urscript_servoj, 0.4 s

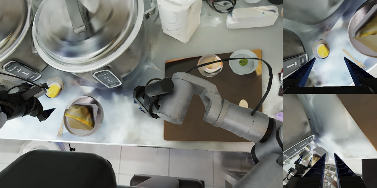R joints -52 -52 47 -121 -72 63 22, 325 5 102, 16 55 -82, -64 -58 -51, 29. L joints 15 82 13 -120 72 60 122, 350 411 97, 42 -8 -90, -78 -55 -31, 102. Camera 158 -197 851, 26 24 -93, 6 -97 -23
servoj([-0.9075, -0.9095, 0.8204, -2.1094, -1.2508, 1.1018, 0.3783]) # right
rq_move(184) # right
servoj([0.2573, 1.4324, 0.2236, -2.0897, 1.2535, 1.0497, 2.1225]) # left
rq_move(3) # left

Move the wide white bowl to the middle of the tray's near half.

servoj([-0.9267, -0.7867, 0.8682, -2.1418, -1.1232, 1.1257, 0.3571]) # right
rq_move(183) # right
rq_move(0) # left
